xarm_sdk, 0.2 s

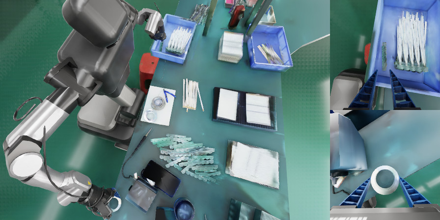R 176 -630 50, 44 -20 -88, -41 -91 0, 77. L 77 491 135, -6 47 -88, 99 13 1, 32. Camera 404 -400 1038, -11 36 -93, 95 30 0
right.set_servo_cartesian([176.1, -630.5, 50.5, 179.8, -28.9, -24.2])
right.set_gripper_position(645)
left.set_servo_cartesian([77.5, 490.8, 135.2, 179.6, -28.2, 97.8])
left.set_gripper_position(273)

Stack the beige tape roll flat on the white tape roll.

right.set_servo_cartesian([171.1, -591.7, 65.6, 181.1, -31.2, -19.4])
right.set_gripper_position(299)
left.set_servo_cartesian([77.5, 490.7, 135.0, 179.6, -28.1, 97.8])
left.set_gripper_position(282)
